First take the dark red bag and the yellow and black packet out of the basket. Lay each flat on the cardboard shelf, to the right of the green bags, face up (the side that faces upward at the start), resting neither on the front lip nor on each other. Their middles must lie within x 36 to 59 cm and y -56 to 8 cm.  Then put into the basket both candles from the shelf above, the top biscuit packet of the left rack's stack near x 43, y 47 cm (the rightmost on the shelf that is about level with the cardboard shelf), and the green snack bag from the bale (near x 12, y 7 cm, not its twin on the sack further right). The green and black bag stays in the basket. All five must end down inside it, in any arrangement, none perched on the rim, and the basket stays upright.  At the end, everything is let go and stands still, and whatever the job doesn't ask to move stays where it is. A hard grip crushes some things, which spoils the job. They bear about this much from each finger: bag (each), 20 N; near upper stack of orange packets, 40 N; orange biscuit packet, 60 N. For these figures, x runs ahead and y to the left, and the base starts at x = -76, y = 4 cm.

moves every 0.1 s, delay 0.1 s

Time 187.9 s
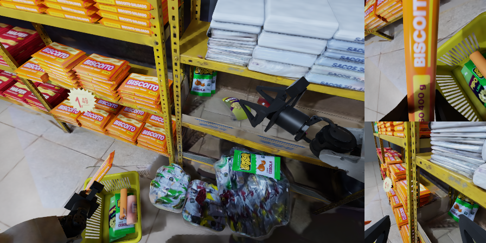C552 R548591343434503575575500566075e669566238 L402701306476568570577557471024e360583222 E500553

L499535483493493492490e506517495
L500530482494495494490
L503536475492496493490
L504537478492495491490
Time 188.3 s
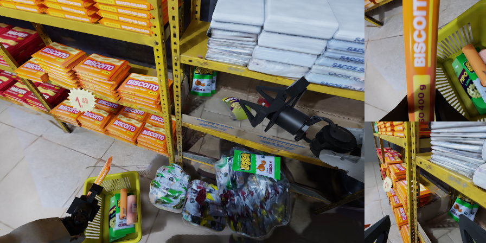C552 R548591343434503575575500566075e669566238 L400712302476574562583549474024e362588221 E500553

L501536485494494491490
L500525490496496494490
L501527487495496494490
L503532485494495492490
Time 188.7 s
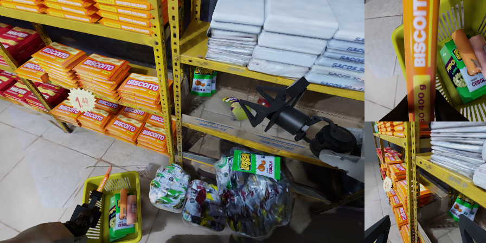C552 R548591343434503575575500566075e669566238 L399724297478581554590539478024e365593221 E500553

L499537483493493492490
L501528486494496494490
L503527487495496493490
L504531486494494491490
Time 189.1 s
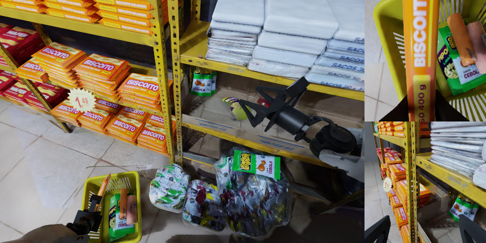C552 R548591343434503575575500566075e669566238 L398735292481587546594529483024e367598222 E500553

L499537483493493491490
L499526485495496495490
L502525486494496494490
L504531486493494491490
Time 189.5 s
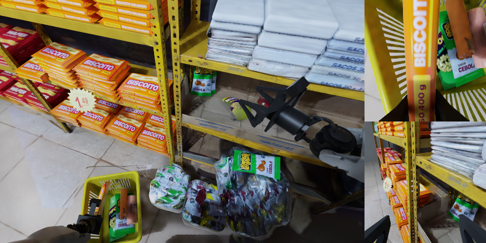C552 R548591343434503575575500566075e669566238 L397746288484591537597521490024e371604223 E500553

L498535485493493491490
L498536482492492491490
L501535483491492489490
L502529485492493491490
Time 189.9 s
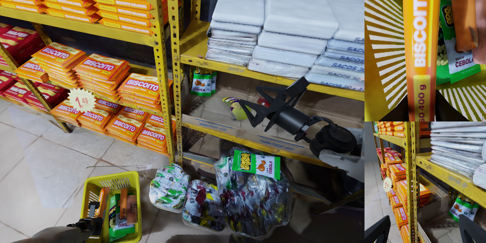C552 R548591343434503575575500566075e669566238 L395758284492596526600509500024e375610224 E500553

L499519494492491491490e513514500
L500512501491489488490e511511503
L499512502493492490490
L496513499496496496490
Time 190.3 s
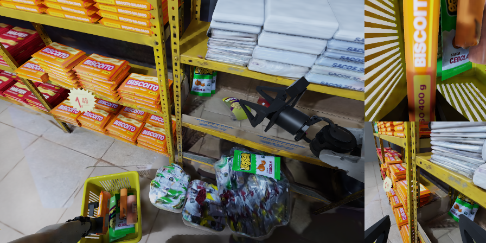C552 R548591343434503575575500566075e669566238 L395766284503599513599495515024e381617225 E500553

L501512498498498497490
L505508497499499496490
L508507498500500497490
L506507498
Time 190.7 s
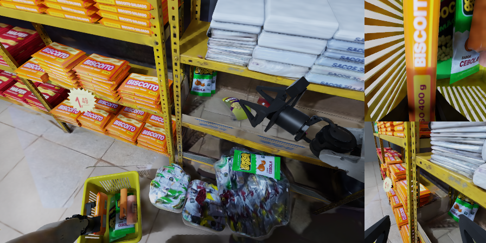C552 R548591343434503575575500566075e669566238 L392769284502599511598496517024e383620227 E500553

L504508498
L504508497
L504507496
L503504497
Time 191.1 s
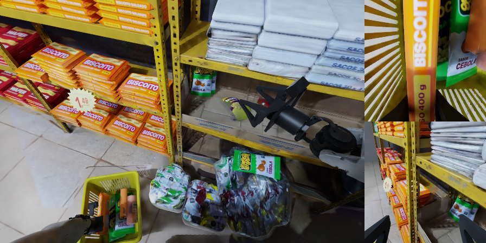C552 R548591343434503575575500566075e669566238 L394772284503599512598495518024e386622227 E500553

L503502497
L503500497
L504500497
L503500497
L502500496
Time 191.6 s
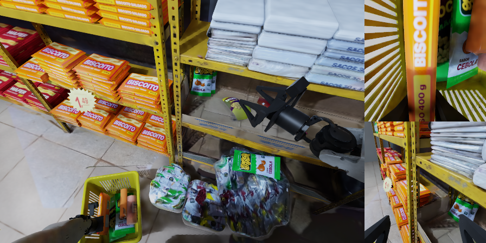C552 R548591343434503575575500566075e669566238 L394773284503599512598495518024e387623228 E500553

L502500497
L501500498
L500500498
L501499498
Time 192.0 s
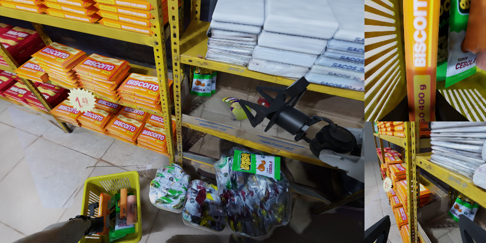C552 R548591343434503575575500566075e669566238 L395773284504599512598494517024e387623228 E500553

L501499499
hold
hold
L501498500
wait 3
L500498499499500500517
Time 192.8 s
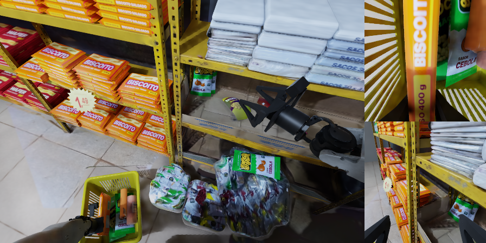C552 R548591343434503575575500566075e669566238 L395773283504599512598494517024e386623227 E500553

L501497497499500500517
L500486497499500500513
L500476495
L500466496
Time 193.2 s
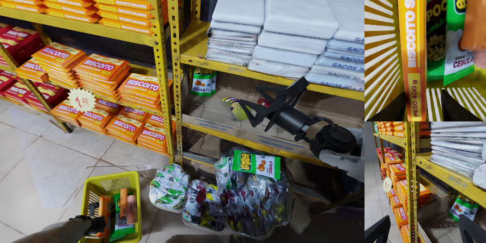C552 R548591343434503575575500566075e669566238 L396770284505599512598493516039e384620227 E500553

L499462495500500501500
L506457496502500502500
L512454498504500503500
L517452500505500502500
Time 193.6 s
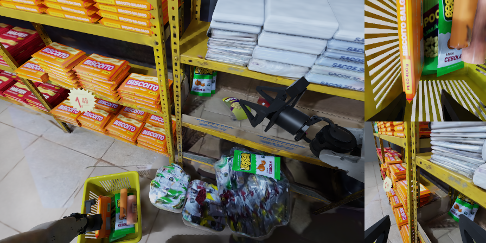C552 R548591343434503575575500566075e669566238 L397755285502599516598495517039e375609223 E500553

L518452501505500502500
L509470498
L502489495
L497500494
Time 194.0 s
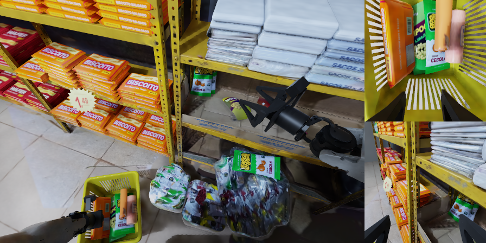C552 R548591343434503575575500566075e669566238 L402740287500597523599496517039e368600220 E500553

L501501494
L502501495
L501500497
L501500498
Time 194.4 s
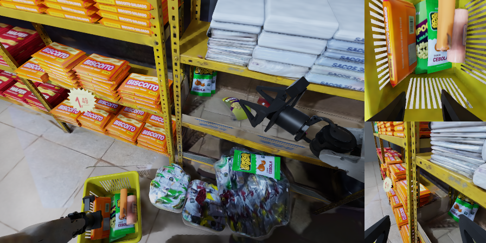C552 R548591343434503575575500566075e669566238 L402740286500598522598496517039e368599220 E500553

hold
hold
hold
hold
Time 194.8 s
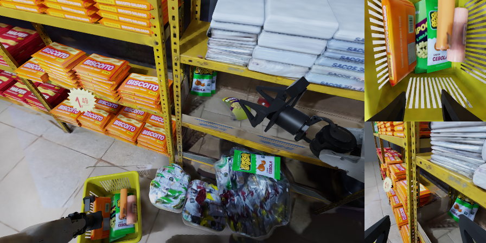C552 R548591343434503575575500566075e669566238 L402741286500598522598496517039e368600220 E500553

hold
hold
hold
hold
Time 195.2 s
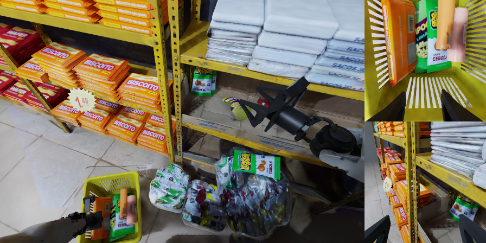C552 R548591343434503575575500566075e669566238 L402741286500598522598496517039e368600220 E500553

hold
hold
hold
hold
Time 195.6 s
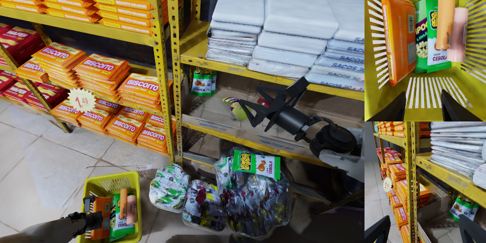C552 R548591343434503575575500566075e669566238 L402741286500598522598496517039e368600220 E500553

done
